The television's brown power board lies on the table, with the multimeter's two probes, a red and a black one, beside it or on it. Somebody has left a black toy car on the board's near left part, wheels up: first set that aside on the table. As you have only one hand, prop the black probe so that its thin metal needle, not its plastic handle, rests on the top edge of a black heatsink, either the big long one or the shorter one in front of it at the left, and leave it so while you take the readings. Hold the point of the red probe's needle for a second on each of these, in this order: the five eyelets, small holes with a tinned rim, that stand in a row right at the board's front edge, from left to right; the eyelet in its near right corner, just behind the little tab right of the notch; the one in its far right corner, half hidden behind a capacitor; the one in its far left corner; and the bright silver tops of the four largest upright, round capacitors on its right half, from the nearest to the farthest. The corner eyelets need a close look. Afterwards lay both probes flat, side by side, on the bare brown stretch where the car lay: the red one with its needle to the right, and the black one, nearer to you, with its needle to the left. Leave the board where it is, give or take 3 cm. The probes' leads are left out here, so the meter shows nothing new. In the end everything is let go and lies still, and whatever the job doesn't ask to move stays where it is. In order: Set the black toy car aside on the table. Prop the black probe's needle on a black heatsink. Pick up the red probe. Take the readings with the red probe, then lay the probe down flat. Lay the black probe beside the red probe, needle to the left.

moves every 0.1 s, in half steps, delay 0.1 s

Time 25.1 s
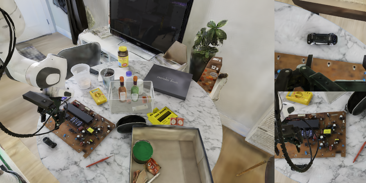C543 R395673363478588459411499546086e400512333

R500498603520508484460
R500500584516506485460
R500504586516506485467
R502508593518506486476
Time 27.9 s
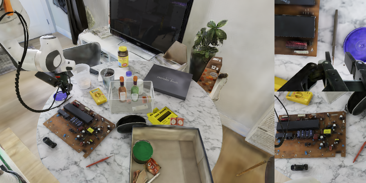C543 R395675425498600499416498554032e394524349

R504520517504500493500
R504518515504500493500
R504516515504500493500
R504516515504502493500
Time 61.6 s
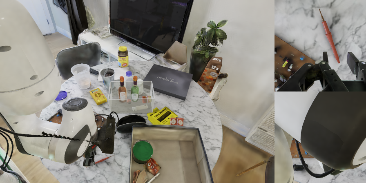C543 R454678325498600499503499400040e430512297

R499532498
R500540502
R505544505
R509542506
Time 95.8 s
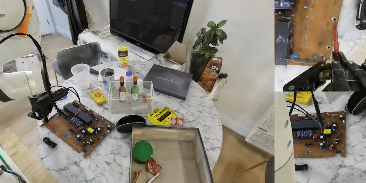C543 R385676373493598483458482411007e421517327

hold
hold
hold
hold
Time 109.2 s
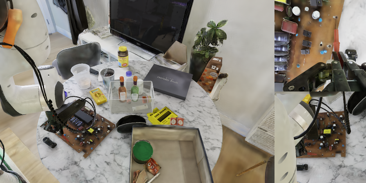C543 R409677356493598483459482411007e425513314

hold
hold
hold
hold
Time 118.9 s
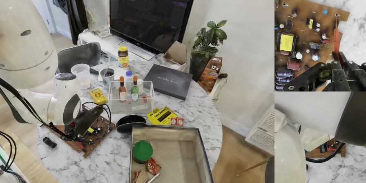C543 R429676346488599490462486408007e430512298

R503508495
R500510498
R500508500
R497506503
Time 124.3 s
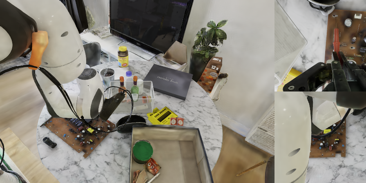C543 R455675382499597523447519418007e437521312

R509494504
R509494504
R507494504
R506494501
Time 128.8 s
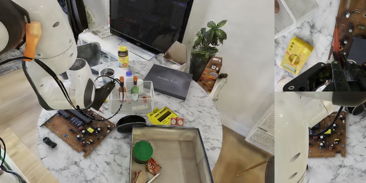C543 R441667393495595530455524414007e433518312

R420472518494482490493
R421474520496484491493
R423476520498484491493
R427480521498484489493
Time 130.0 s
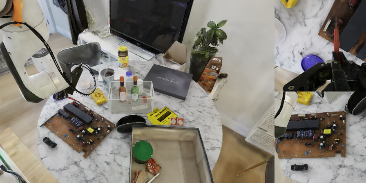C543 R400666410492595529484527405007e413516333

R456514537505488495493e438514551
R468522531503490495493
R475524525503492497493
R485518521
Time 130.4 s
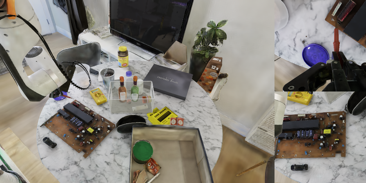C543 R392668414492595530491529405007e404518340

R494518517
R501516513
R503516511
R504512509
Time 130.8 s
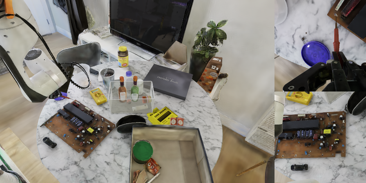C543 R390672416492595530493530405007e398521345

R502510509
R504508509
R506508508
R506506508
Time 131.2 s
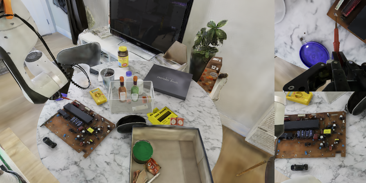C543 R389674416491595530494530405007e395523348

R506506508
R506506510
R506502510
R506500510
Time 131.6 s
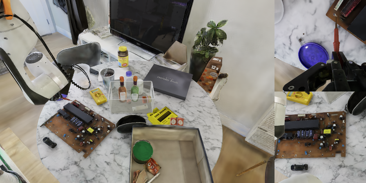C543 R389675416491595530494530405007e394524349

R506498508
R506496508
R506496508
R505496505
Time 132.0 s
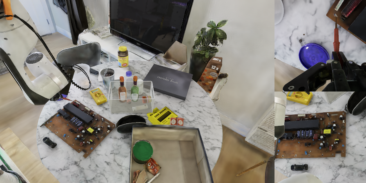C543 R389676417492595530493530405007e393524349

R503496503
R504498501
hold
hold
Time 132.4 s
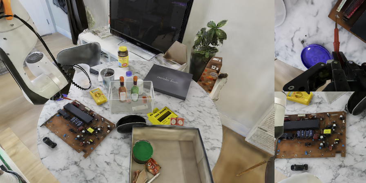C543 R390675418492595531492530405007e393524349

hold
R501498496
R501498496
R501498496
R501498496
R501498496
R501498496
R501498496
R501498496
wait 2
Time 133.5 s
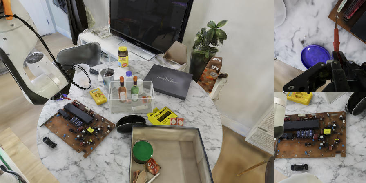C543 R390675417492595531493530405007e393524349

hold
hold
hold
hold
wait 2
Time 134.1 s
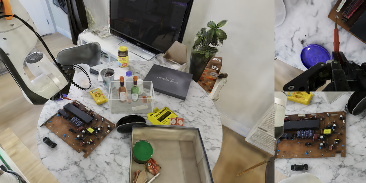C543 R390675417492595531493530405007e393524349

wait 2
R500504500
R500508502
R500512502
R500516502
R500516502
R500514502
R499514504
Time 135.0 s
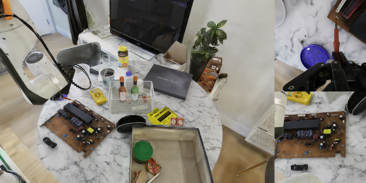C543 R390675417492595531493530405007e393524349

R499514504
R499512504
R497510505
R498506508
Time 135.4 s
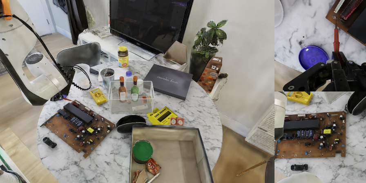C543 R390676416493595530492530405007e392525350

R500502510
R502500509
R501500506
hold
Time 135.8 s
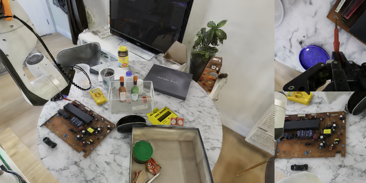C543 R390677417492595531493530405007e392525351

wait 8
R500502500
hold
hold
hold
hold
hold
R498502500
R498504500
hold
hold
hold
hold
hold
hold
hold
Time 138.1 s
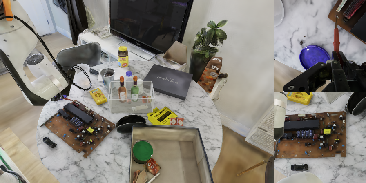C543 R390677418492595531493531405007e392526351

hold
hold
hold
hold
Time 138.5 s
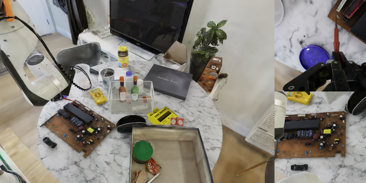C543 R390677418492595531493531405007e392526351

hold
hold
hold
hold
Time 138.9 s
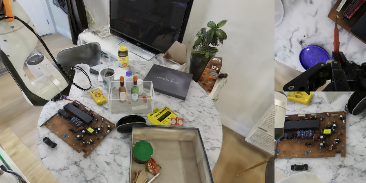C543 R390678418492595531493530405007e392526351

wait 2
R502486499
R502474499
R509450482496502501493
R516436469494506501493
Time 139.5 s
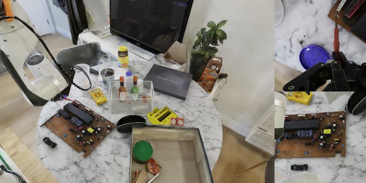C543 R389678418491595531492530405007e393526350

R524428467494506499493
R544424447492510498493
R549430423488510499493
R548438405484512500493
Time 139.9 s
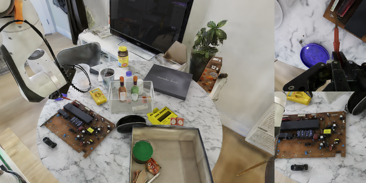C543 R391672415490596528485526405007e407521342

R539450417486508499493
R540460411486508497493
R541466407484510496493
R547466400482512498493
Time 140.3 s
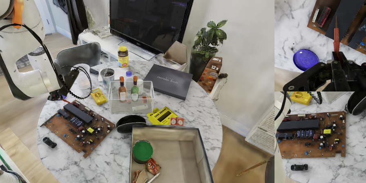C543 R396667404488597522476518405007e416515329

R543468418485508494493
R549474415485510494493
R551480409483512494493
R553482402481514493493
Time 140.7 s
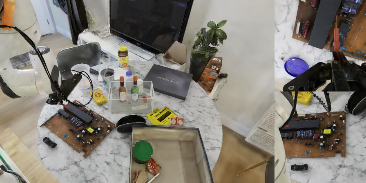C543 R400665394487598515468510406007e418512320

R548484419485508492493
R551488416485508492493
R552494412483510492493
R555496410482512491493
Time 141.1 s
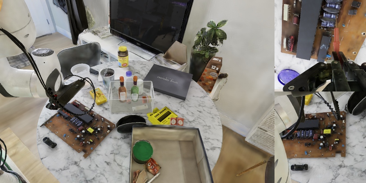C543 R405664383486599509459502409007e418509313

R553502416482510491493
R548504427484506490493
R542504438488504491493
R535502451490502491493
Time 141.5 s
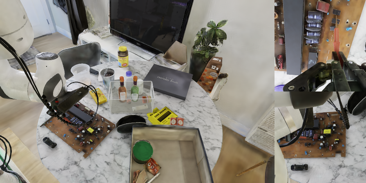C543 R409666372485599502452495412007e418507309

R534506461492500492493
R533508467492500490493
R529508472494498490493
R524506479496496491493
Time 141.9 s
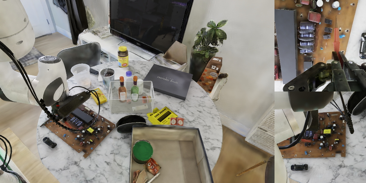C543 R412668368485599500449492414007e418507308

R519504488496494491493
R516504494498494491493
R515504497500496492493
R514504501500496492493
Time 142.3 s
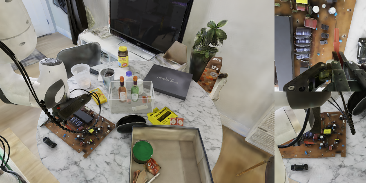C543 R413669365486599497450491414007e418508310

R515502508502496492493
R514502512503498495493
R513498513503498495493e507504498
R513496513503498495493
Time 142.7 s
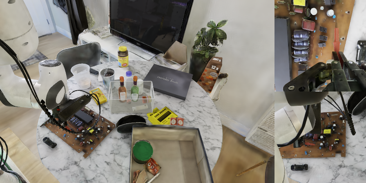C543 R413671364487599496450490414007e419508311

R514494512503498495493
R516494510503498495493
R517494508503496495493
R515494506
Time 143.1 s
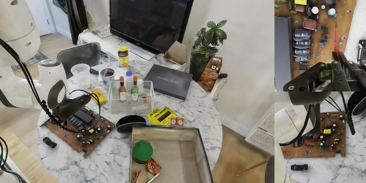C543 R413671365488599497450491414007e419509311

R512496503
R506496501
hold
hold
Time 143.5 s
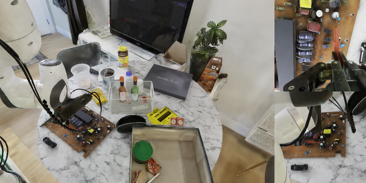C543 R415670365489599498451492413007e420509311

hold
hold
hold
hold
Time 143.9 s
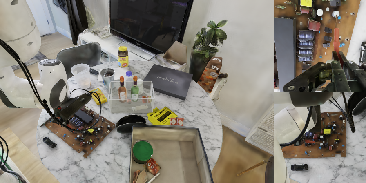C543 R414670366489599498451493413007e420509311

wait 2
R500504498
R501508496
R499514496
R499518498
R496516499
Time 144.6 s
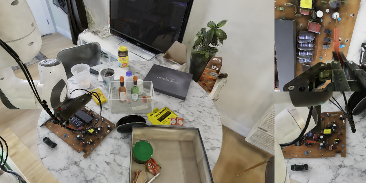C543 R415671365490599498451493413007e420509311

R493512502
R493510504
R493510504
R495510503
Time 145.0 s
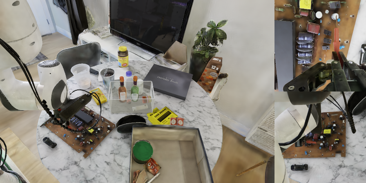C543 R415671365491600498451493413007e420509312

R495510503
R495508503
R497506505
R497504503
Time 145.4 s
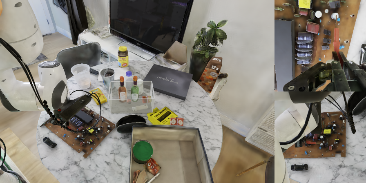C543 R414672365490599498451493413007e420510312

hold
hold
hold
hold
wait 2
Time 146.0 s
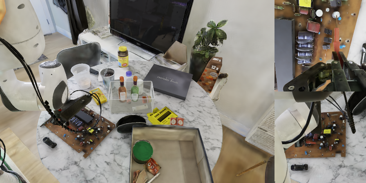C543 R414672365490599498451493413007e421510313

hold
hold
hold
hold
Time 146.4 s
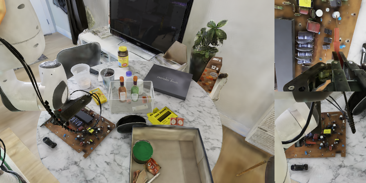C543 R414672365489599498451493413007e421510313

hold
hold
hold
hold
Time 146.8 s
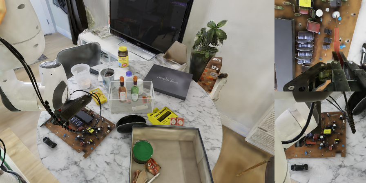C543 R414673365489599498451493413007e421510312

hold
R500488500
R500476500
R506462508
R518454509
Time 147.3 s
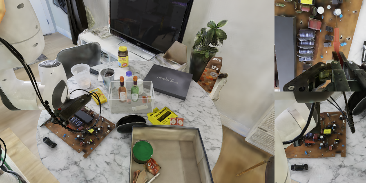C543 R413671367488599499450493413007e421510312

R529464509499498498493
R535476508497496495493
R533488508497496495493
R529498509
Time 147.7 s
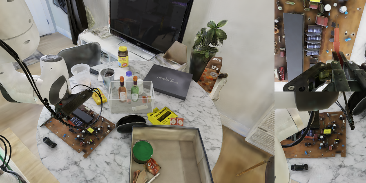C543 R415667371488599501450495414007e420508308

R522504510
R519508507
R514512503
R510512500
